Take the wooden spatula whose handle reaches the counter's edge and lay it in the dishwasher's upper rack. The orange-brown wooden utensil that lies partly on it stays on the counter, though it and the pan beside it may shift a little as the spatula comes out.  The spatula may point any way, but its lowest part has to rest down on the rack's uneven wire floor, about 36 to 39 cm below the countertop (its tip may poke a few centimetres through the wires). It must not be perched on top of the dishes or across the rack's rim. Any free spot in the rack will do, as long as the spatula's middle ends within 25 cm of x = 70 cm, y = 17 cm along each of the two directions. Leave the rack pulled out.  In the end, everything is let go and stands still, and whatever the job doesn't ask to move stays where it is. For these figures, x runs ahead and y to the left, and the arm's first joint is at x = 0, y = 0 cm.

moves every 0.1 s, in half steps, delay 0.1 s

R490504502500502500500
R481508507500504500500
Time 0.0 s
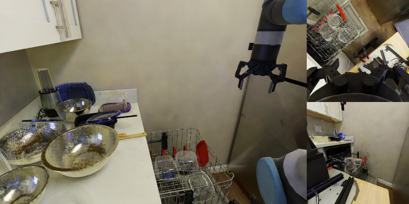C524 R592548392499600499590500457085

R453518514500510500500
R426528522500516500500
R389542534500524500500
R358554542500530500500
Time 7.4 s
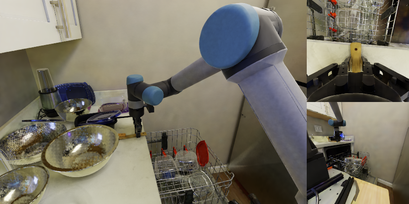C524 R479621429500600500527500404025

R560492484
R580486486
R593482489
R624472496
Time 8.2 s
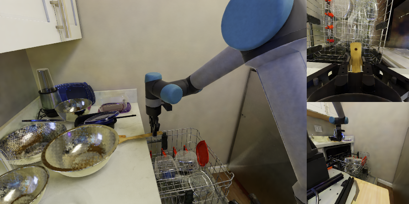C524 R500618428500600499527499404025

R715456551
R712464575501508501490
R705472595501510501490
R690488620503512500490
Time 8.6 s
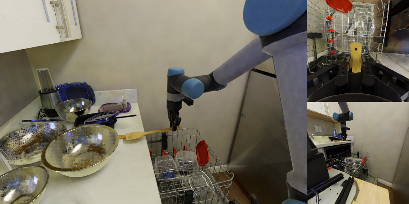C524 R529613434500600500525499403025

R677504641503512500490
R640540655505512497490
R607574669508510494490
R559610671511510491490
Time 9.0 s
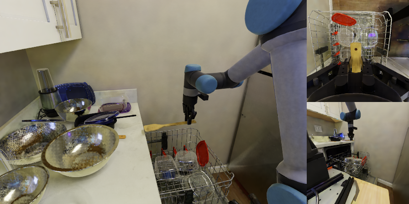C524 R550613449501600500520500402025

R520636669512508489490
R490654663514506488490
R471666657515506486490
R461670654515504486490
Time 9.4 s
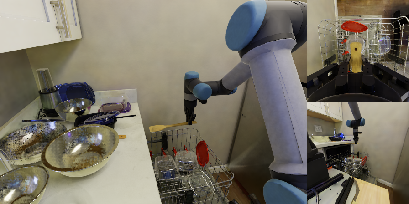C524 R555626467504600504517503402025

R456672651515504486490
R455664643515504486490
R458654634514504488490
R462632614512504489490
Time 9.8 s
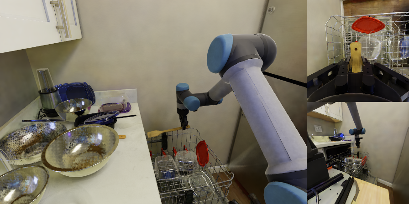C524 R551646485510599509516508402025

R466614598511502491490
R474586574508502494490
R479562556507502495490
R486540536
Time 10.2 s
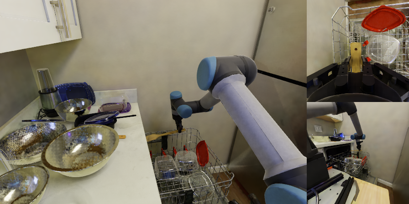C524 R546663499515598514515512402025

R491522522
R494512513
R495506506
R496502504
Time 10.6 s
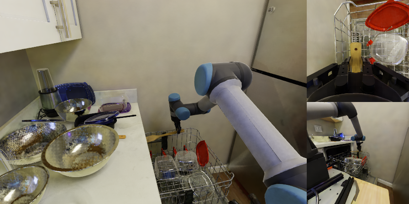C524 R545667502516598515515513402025

R496502502
R496500502
hold
hold
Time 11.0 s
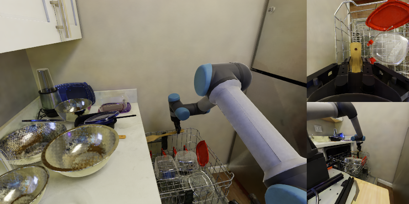C524 R545667503516597515515513402025

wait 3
R501510499
R501522499
R500554497
R500584497
R500616497
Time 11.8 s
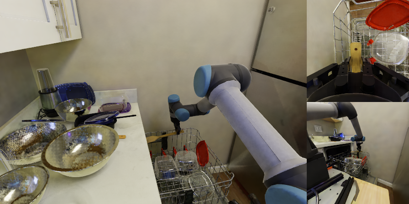C524 R545670502516597515515513402025

R500640497
R500644497
R500640500
R500622500
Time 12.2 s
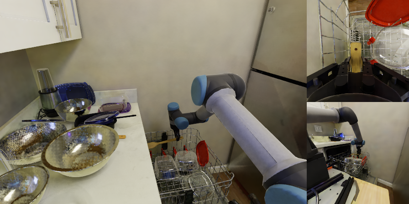C524 R545685502516597515515513402025

R500604500
R500584500
R500570500
R500554500
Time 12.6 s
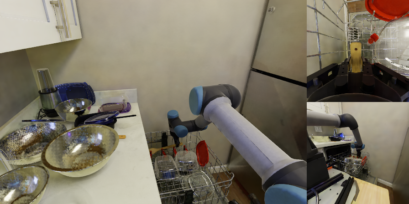C524 R545697502516597515515513402025

R500542500
R500528500
R500518503
R500510500
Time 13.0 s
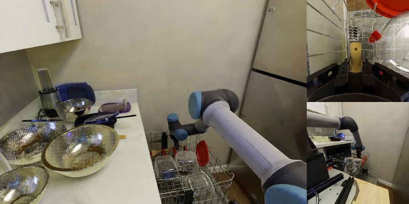C524 R545703502516597515515513402025

R500506500
hold
hold
hold
R500500500499502499514
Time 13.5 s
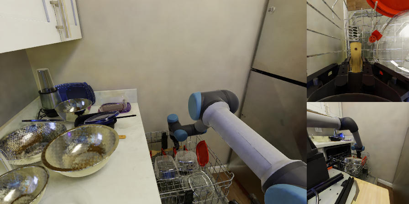C524 R545704502516597516515513402025

R500500500499502499507
R500500500499500499507
R500500500500500500507
R500500500500500500506
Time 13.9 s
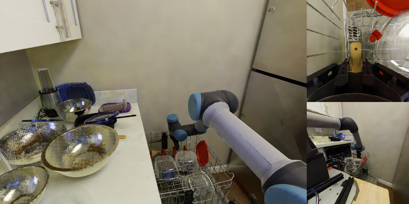C524 R545705502517597515514513402025

hold
hold
hold
hold
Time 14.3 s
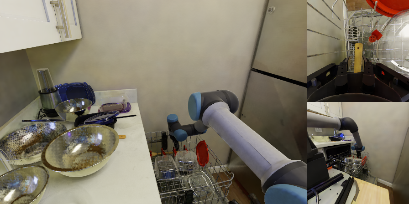C524 R545705502517597515514513402032

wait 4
R500488500
R500478500
R500444500
R500410503
R499364501499500501500
R497328503
